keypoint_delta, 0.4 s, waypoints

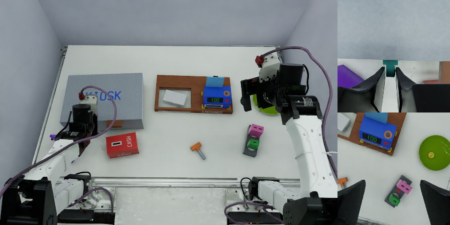R 297 706 459, -17 67 72, 96 -5 28, 88. L -313 891 434, -15 70 70, 99 15 6, 16. Camera 976, 0 87 49, 100 0 0

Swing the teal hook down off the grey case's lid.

L499499500493497501512500503
